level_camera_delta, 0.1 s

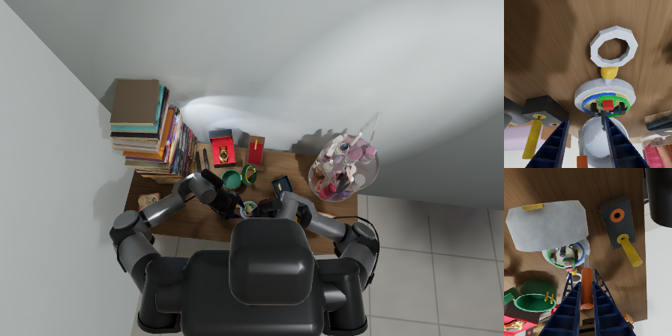R 10 1126 172, -38 92 9, -42 -9 -90, 13. L -34 1179 194, 48 86 -18, 35 0 94, 39. Camera 1239, 1 95 32, 100 -1 0

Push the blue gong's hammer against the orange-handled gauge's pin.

R484499510508490492487 L500500500500500500501
